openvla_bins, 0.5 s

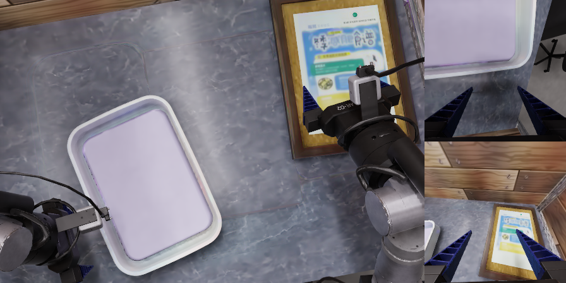R 224 -111 795, -25 -73 64, 95 -30 4, 103. L -269 210 891, 29 24 93, 37 87 -34, 103. Camera 1011, 0 -11 -99

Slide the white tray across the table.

128 128 128 128 128 128 255 148 124 164 129 127 127 255
